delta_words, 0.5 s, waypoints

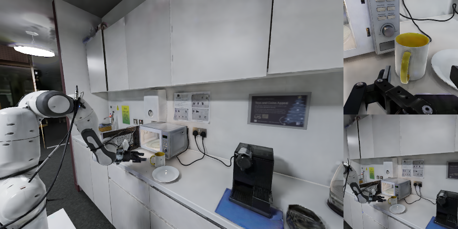R -207 442 906, 88 25 41, 43 0 -90, 88. Camera 540, 0 13 99, 100 2 0

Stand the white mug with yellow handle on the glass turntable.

R right 46 down 14 away 25 cw 2
